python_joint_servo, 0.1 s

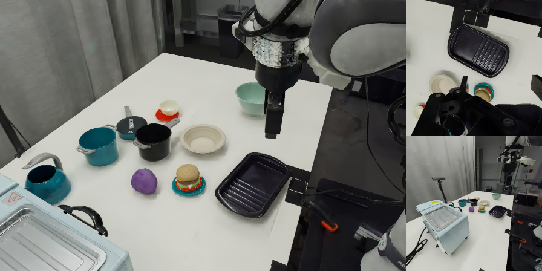R joints 0 -41 5 -148 -12 107 -7, 338 -26 328, 1 -26 -97, -26 93 -25, 87. Camera 257 481 682, 33 -71 -62, -91 -42 0
arm.servo_j([0.005, -0.711, 0.084, -2.576, -0.215, 1.860, -0.125])
arm.gripper.move(0.087)

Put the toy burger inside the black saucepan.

arm.servo_j([-0.002, -0.528, 0.035, -2.507, -0.216, 1.975, -0.178])
